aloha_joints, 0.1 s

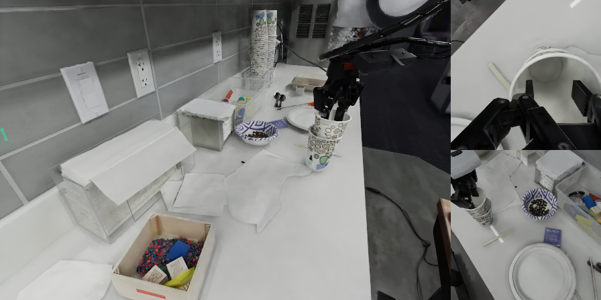R joints -7 -11 -6 -136 -1 125 23, 457 -101 153, -2 0 -100, 57 82 -1, 48. Camera 402 504 413, 45 -71 -54, -85 -53 -1
[-0.120, -0.194, -0.099, -2.378, -0.023, 2.186, 0.405, 0.54]

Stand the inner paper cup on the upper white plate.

[-0.122, -0.257, -0.094, -2.284, -0.025, 2.036, 0.407, 0.53]
